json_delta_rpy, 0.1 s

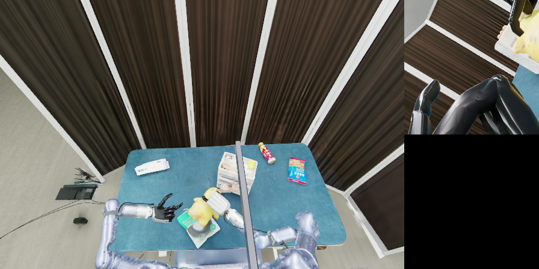R 355 28 210, 29 37 -88, 48 75 47, 72, tips -19 86 124, -29 144 139, -33 83 83, -47 78 71, -63 78 62. L 348 210 268, 74 -64 19, -20 -48 -86, 84, tips 18 76 132, 28 146 138, 35 82 82, 45 77 65, 61 80 55. Camera -57 69 1289, 63 -1 -78, -4 -100 -3

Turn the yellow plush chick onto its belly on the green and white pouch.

{"right": {"position": {"x": -2.3, "y": 6.7, "z": -11.5}, "rotation": {"roll": -2.2, "pitch": 2.3, "yaw": -2.4}, "grip": 0.29}, "left": {"position": {"x": -4.4, "y": 11.2, "z": -2.5}, "rotation": {"roll": -0.7, "pitch": 2.7, "yaw": 2.8}, "grip": 0.85}}
